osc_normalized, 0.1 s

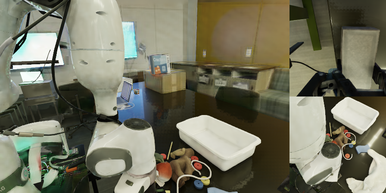R 364 -116 33, 0 0 -100, 99 -16 0, 51. Camera 261 -432 555, 36 88 -30, 92 -40 -7

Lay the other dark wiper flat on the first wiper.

[0.020, 0.087, 0.054, 0.000, -0.004, 0.045, 0.76]
